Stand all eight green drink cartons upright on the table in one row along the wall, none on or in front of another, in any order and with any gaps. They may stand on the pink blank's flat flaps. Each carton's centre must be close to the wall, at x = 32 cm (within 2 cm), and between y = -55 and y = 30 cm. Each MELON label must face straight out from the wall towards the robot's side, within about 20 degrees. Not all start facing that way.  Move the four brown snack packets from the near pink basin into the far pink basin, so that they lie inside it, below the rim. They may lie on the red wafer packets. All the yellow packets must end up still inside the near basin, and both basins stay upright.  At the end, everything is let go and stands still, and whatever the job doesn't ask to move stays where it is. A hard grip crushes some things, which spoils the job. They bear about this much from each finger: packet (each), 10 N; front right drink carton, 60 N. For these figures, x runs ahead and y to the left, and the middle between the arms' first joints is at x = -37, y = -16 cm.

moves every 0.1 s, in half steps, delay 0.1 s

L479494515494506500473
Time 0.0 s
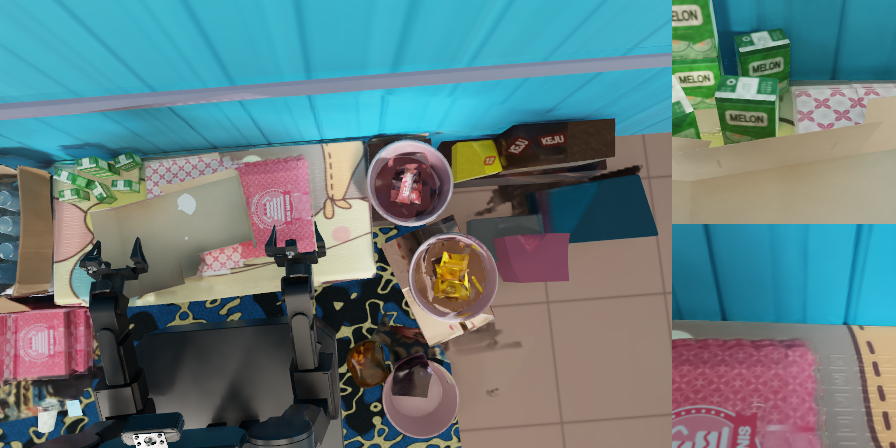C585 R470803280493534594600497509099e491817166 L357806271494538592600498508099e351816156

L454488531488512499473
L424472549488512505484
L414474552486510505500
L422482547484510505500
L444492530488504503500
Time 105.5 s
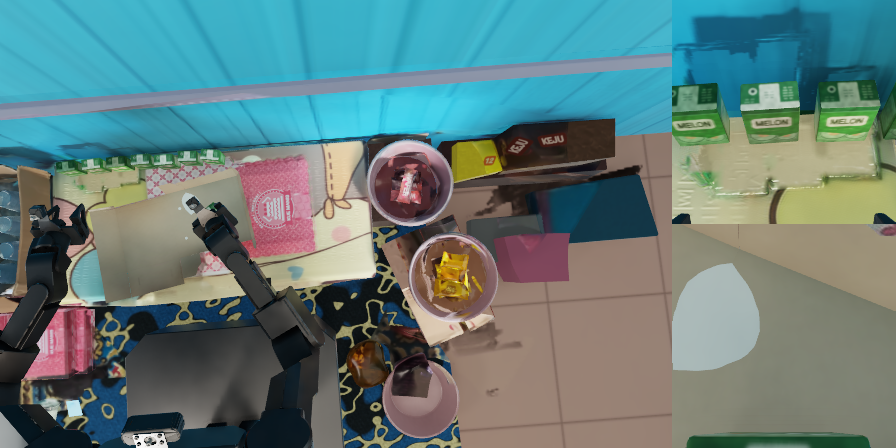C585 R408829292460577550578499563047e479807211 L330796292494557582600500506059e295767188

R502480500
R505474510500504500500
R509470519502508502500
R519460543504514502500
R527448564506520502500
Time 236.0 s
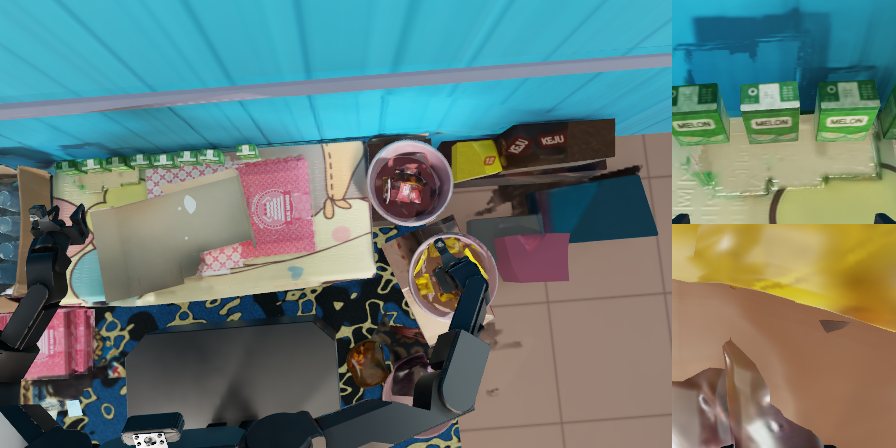C585 R575844248500600501588499547027e556753189 L330796292494557582600501506059e295767188

R494508498498500500495
R494508498498500500495
R498500504500500502509
R501492508
R502470506
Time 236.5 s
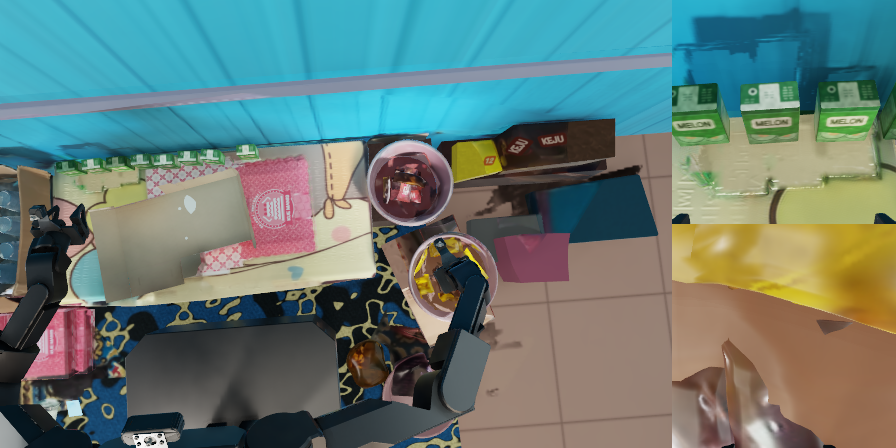C585 R575844248500600501588500547027e556751188 L330796292494557582600501506059e295767188

R502450506
R502408506
R514376503
R522402504504496494500
R512454507504498496500
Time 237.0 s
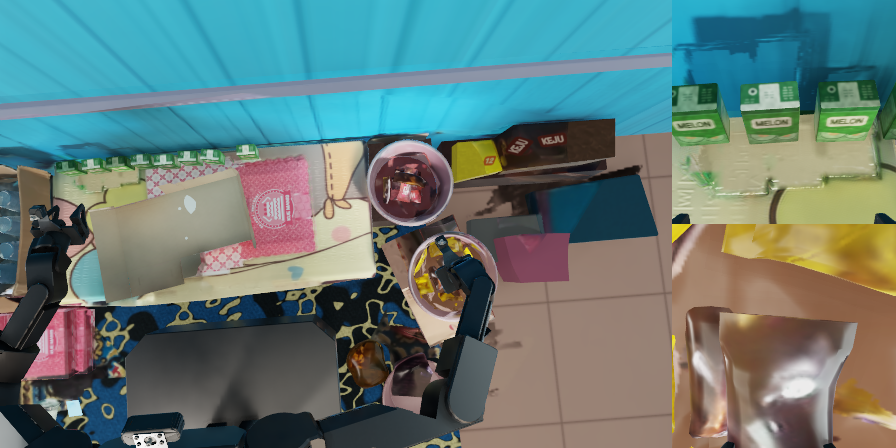C585 R575827248500600499589500546027e558745185 L330796292494557582600501506059e295767188

R502488502
R496494502
R498494502
R498494502
R500494502
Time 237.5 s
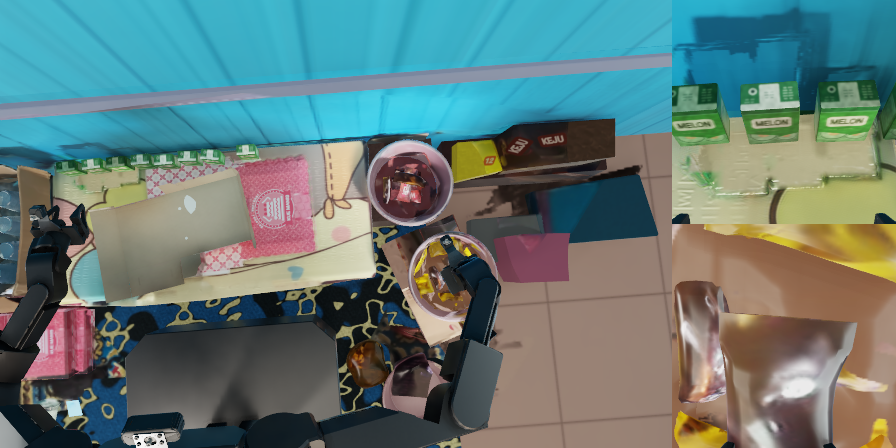C585 R576827248500600500588500547027e559742184 L330796292494557582600501506059e295767188

R500494500
R502494500
hold
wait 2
R492492525
R482486549
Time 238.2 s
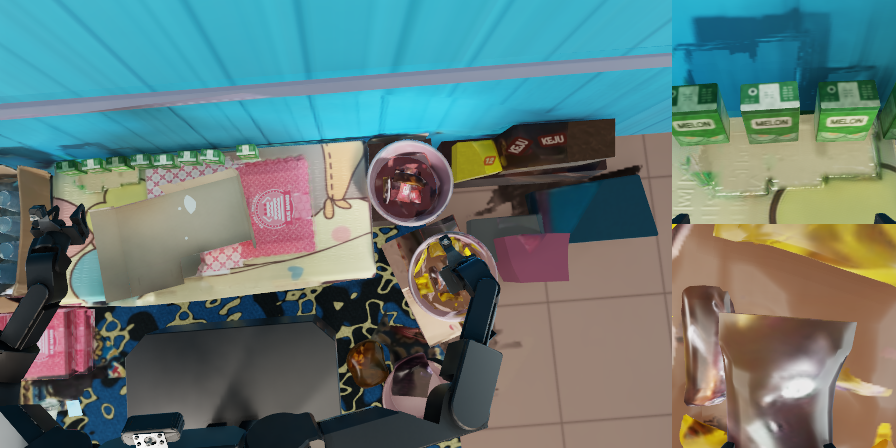C585 R576826248501600497588500547027e559743185 L330796292494557582600501506059e295767188

R472480580510506503500
R464488584512508505500
R478494561508508505500
R481494563514518505500
R481494569518528505500
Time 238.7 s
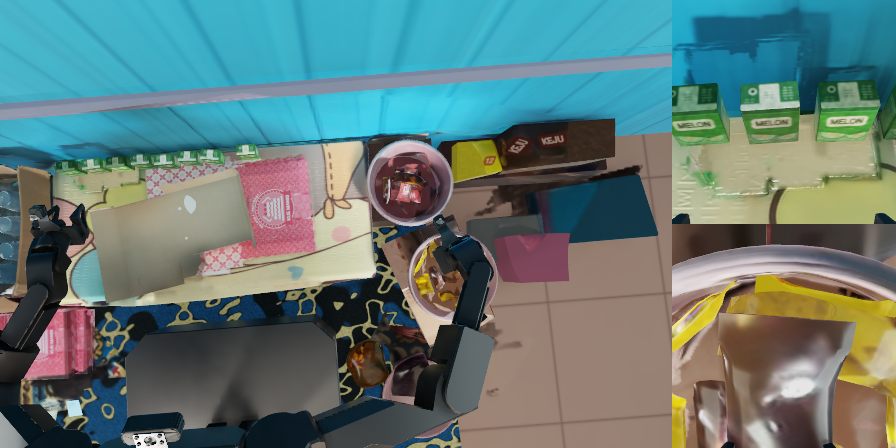C585 R570823262499600504591500541027e556748191 L330796292494557582600501506059e295767188

R470496578522528508500
R462496585523528510500
R462498581524528508500
R462496581526526506500
R460494581524524504500
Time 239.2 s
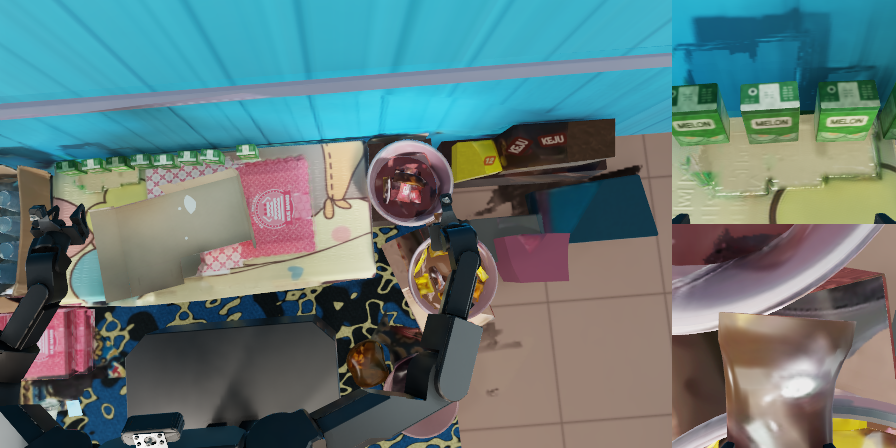C585 R566823279498598521599499513027e553754195 L330796292494557582600501506059e295767188

R460492583524526502500
R460494583524526502500
R460498577524524500500
R465510570522524498500
R467518562520520497500
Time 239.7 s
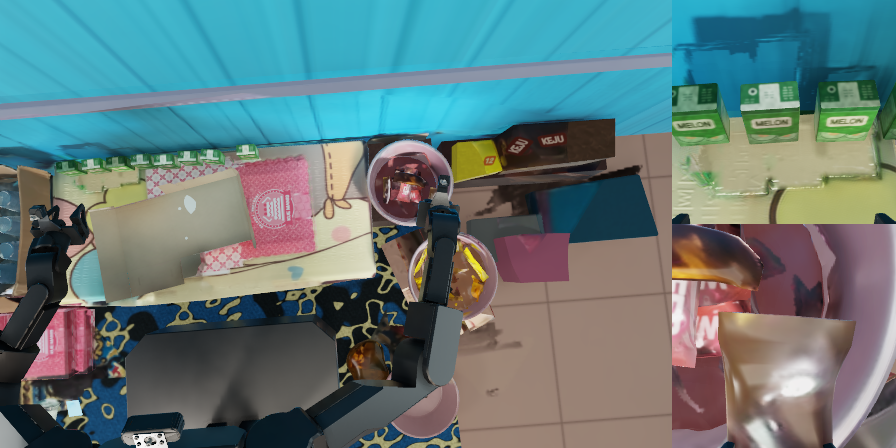C585 R561824295507592540599498486027e548762201 L330796292494557582600501506059e295767188

R472538552512510501500
R483550541
R500550524
R503548510
R501544508
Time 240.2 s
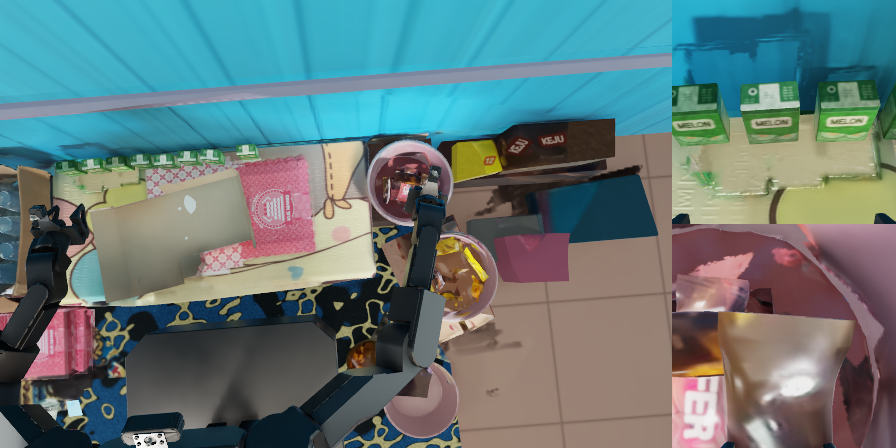C585 R557834305509588547598501479027e540769209 L330796292494557582600501506059e295767188

R497538508
R495530508
R495524508
R495520508
R493516510
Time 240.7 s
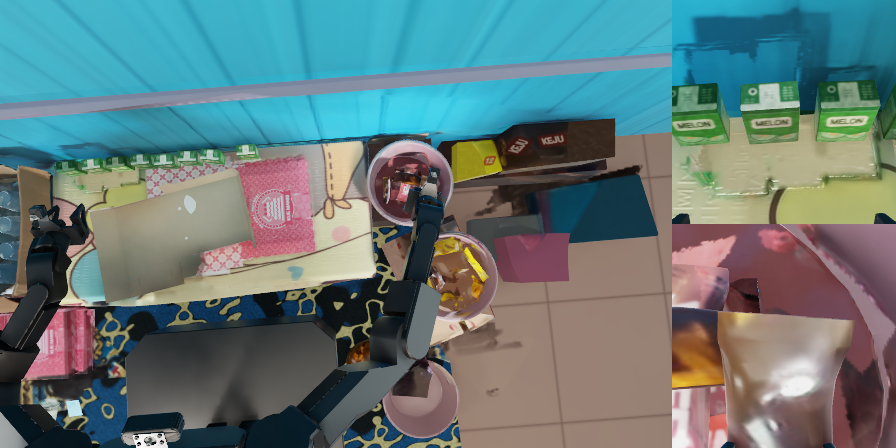C585 R558841306509588547598501478027e537770212 L330796292494557582600501506059e295767188

R493516508
R493516510
R493514508
R493508508
R493504508
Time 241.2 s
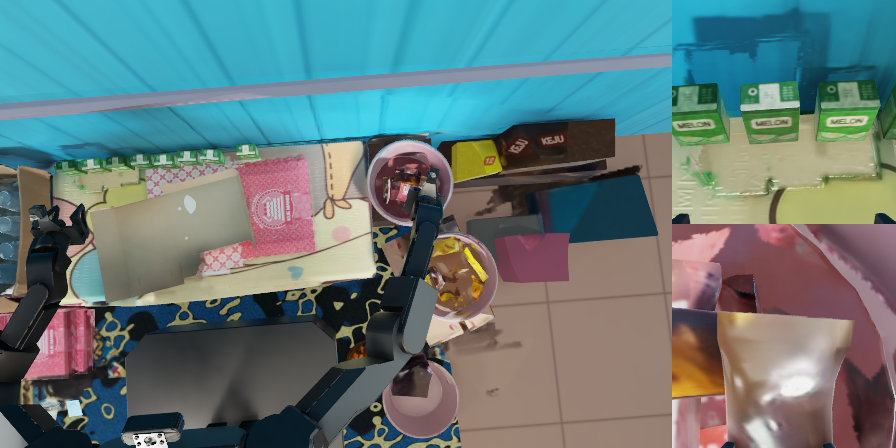C585 R558844306509588546598501478027e535770215 L330796292494557582600501506059e295767188

R493500510
R489498509
R489500507
R489498509
R491498507
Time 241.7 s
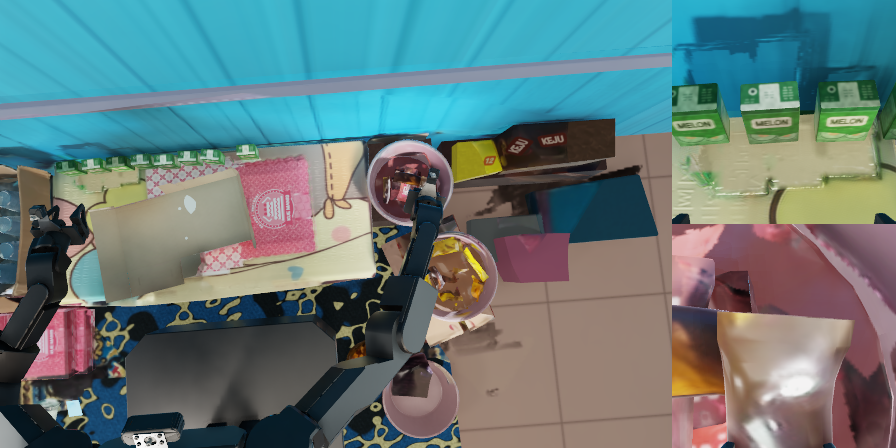C585 R558845306510588546598500479027e535770215 L330796292494557582600501506059e295767188

R494498506
hold
hold
hold
R500500500500500500514
R500500500500500500512
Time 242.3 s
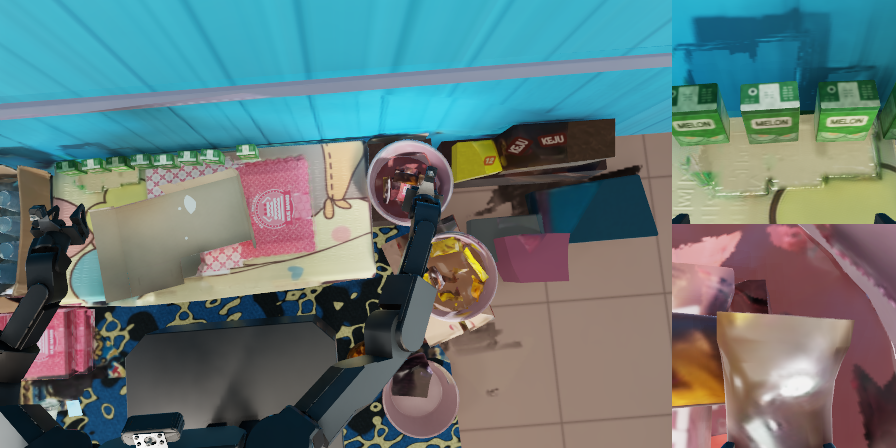C585 R557844307510588546598500479031e534770216 L330796292494557582600501506059e295767188

R500500500500500500507
hold
hold
hold
R500478496
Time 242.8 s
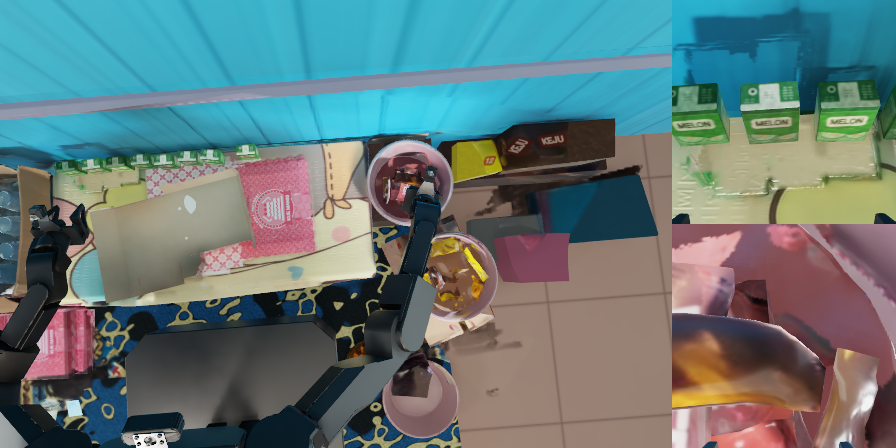C585 R557844307510588546598500479038e535770215 L330796292494557582600501506059e295767188

R500456494
R496420494
R518396479
R528396468504498498500
R519414461502492500500
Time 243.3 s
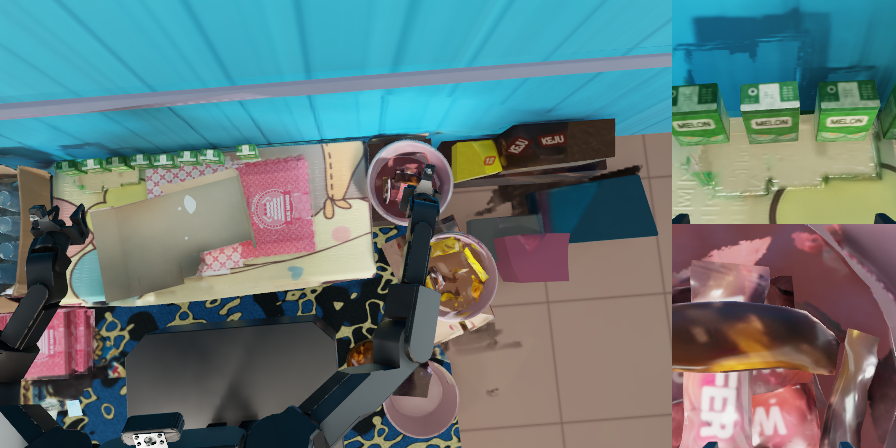C585 R555829304509589544598500481038e541768208 L330796292494557582600501506059e295767188

R516452439492486501500
R523472426486480501500
R531480438490486499500
R534482440490488499500
R523488431486484501500
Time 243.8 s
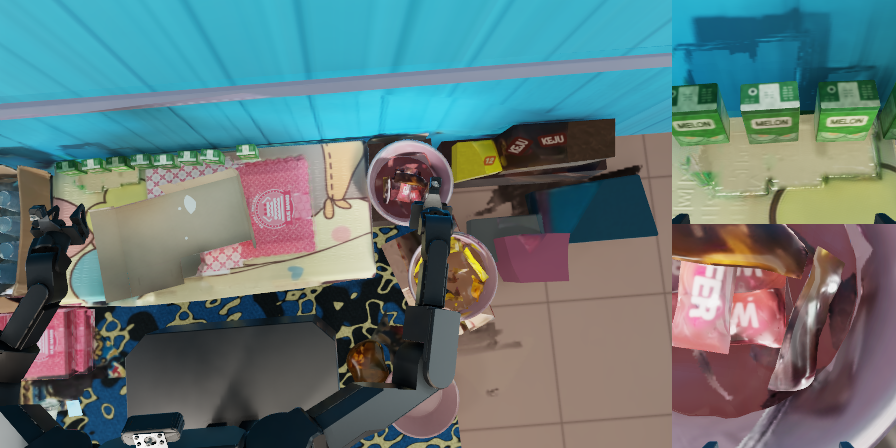C585 R556824291501593536600500496038e550761197 L330796292494557582600501506059e295767188

R532492424486484499500
R536490420486484499500e528470450
R534488420484484497500e526468452
R529488428486486497500
R529486428486484497500
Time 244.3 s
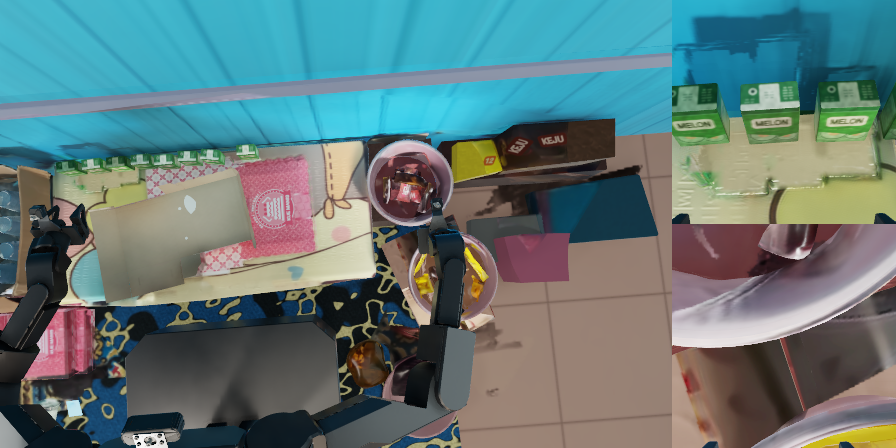C585 R560825272497598522599500512038e555755187 L330796292494557582600501506059e295767188

R530486424486482497500
R531486426486484495500
R529486426484482493500
R525488426484480495500
R523490429486484495500
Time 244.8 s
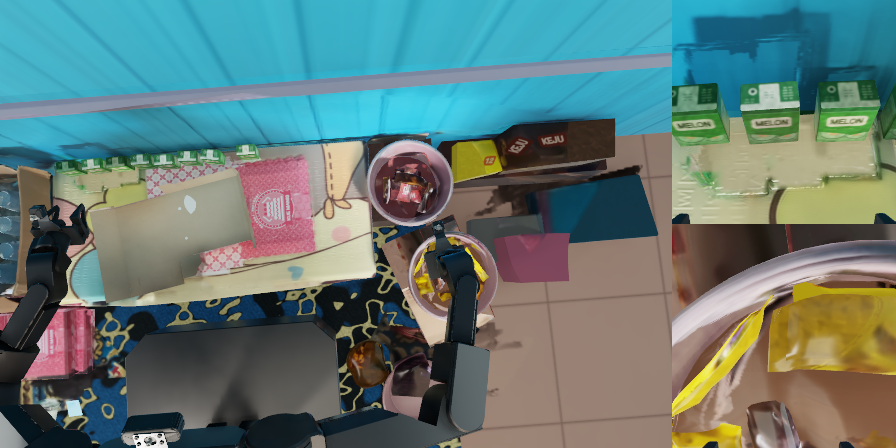C585 R565824255497600508596501529038e559746181 L330796292494557582600501506059e295767188

R522502441486486493500
R516510451486486495500
R510512467490490495500
R516516477494496496500
R515516487
